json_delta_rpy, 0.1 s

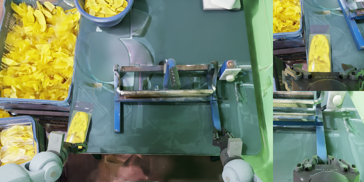R 366 -337 31, 68 -3 -74, -1 -100 2, 27. L 321 263 94, 44 -8 -89, -19 -98 0, 102. Camera 115 14 1306, 32 -1 -95, -2 -100 0

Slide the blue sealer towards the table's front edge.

{"right": {"position": {"x": -4.9, "y": 3.3, "z": 0.4}, "rotation": {"roll": 0.0, "pitch": 0.0, "yaw": -0.7}, "grip": 0.00}, "left": {"grip": 1.00}}
